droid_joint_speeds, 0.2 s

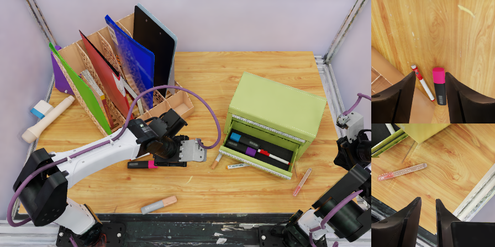R joints -50 81 66 -73 -36 -84, 207 -441 147, 47 35 -81, 59 -81 -1, 21. L joints -48 86 62 -42 7 48, 227 69 105, 18 -37 -91, -97 7 -22, 39. Camera -167 7 972, 51 1 -86, 2 -100 -1

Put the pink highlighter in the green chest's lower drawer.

[0.00, 0.00, 0.00, 0.00, 0.00, 0.00, 0.76, 0.11, -0.31, -0.35, 0.00, -0.19, -0.03, 0.57]
